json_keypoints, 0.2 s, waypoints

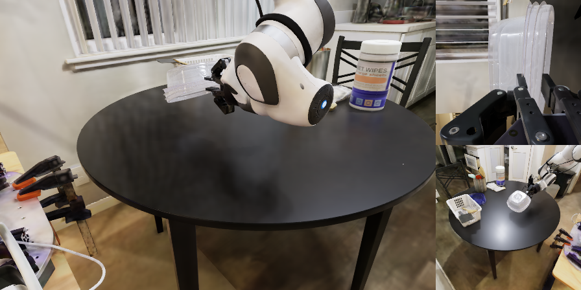R 575 -46 139, 17 98 -9, -1 -9 -100, 22. Camera 133 -558 311, 59 66 -47, 73 -68 -4
{"arm": {"points": [554.2, -163.7, 150.4, 575.0, -44.0, 160.2, 574.5, -47.9, 118.1]}}

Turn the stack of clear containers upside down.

{"arm": {"points": [559.3, -163.6, 148.8, 579.1, -44.8, 148.8, 579.0, -46.6, 128.5]}}
